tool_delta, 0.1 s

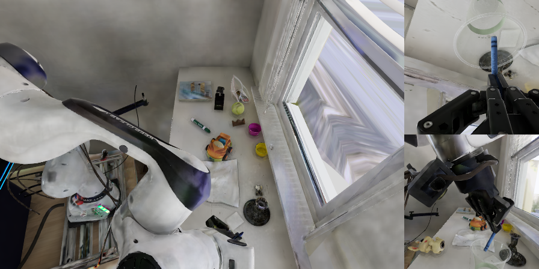R 86 560 117, 46 83 31, -54 -2 84, 7. Camera 720, 0 77 63, 100 0 0

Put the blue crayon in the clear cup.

R530497545502502500499
